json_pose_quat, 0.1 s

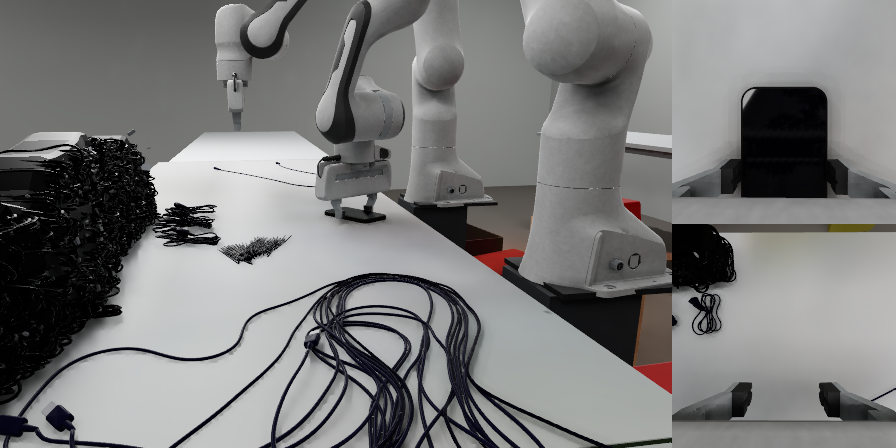R 491 -411 192, 0 -1 -100, 0 -100 1, 59. L 238 -138 15, -1 1 -100, -85 -53 0, 72. Camera 468 1012 261, -16 -96 -23, -99 16 0
{"right": {"position": [0.491, -0.411, 0.192], "rotation": [0.003, 1.000, 0.000, -0.001], "gripper": 0.059}, "left": {"position": [0.238, -0.138, 0.015], "rotation": [0.005, -0.875, 0.484, 0.006], "gripper": 0.072}}

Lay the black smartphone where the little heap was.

{"right": {"position": [0.491, -0.411, 0.193], "gripper": 0.061}, "left": {"position": [0.238, -0.140, 0.015], "rotation": [0.002, -0.875, 0.484, 0.001], "gripper": 0.078}}
